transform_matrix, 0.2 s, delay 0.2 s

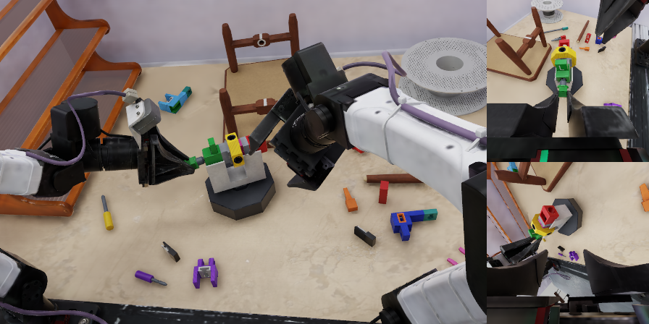R 237 -94 158, 47 42 -78, -32 -74 -60, 77. L 267 75 124, 37 -88 -30, -92 -39 0, 17. Camera -250 -196 701, 65 21 -73, 14 -98 -16
right matrix: 0.821 -0.322 0.470 0.237 -0.530 -0.736 0.421 -0.094 0.210 -0.596 -0.775 0.158; gripper: 0.077
left matrix: 0.122 -0.920 0.373 0.267 -0.278 -0.392 -0.877 0.075 0.953 0.003 -0.304 0.124; gripper: 0.017

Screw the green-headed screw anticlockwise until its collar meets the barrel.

right matrix: 0.822 -0.323 0.469 0.237 -0.530 -0.737 0.421 -0.094 0.210 -0.594 -0.776 0.158; gripper: 0.076
left matrix: 0.475 -0.839 0.265 0.268 -0.114 -0.357 -0.927 0.074 0.872 0.410 -0.266 0.127; gripper: 0.000
